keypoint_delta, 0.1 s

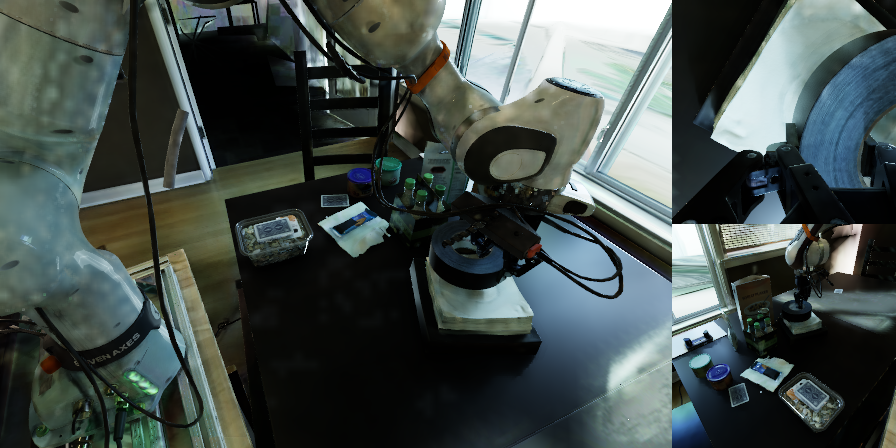R 294 482 426, 0 100 1, -53 -1 85, 43. Camera 626, -1 65 76, 100 1 0

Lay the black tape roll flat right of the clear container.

R496499499479500532522501465
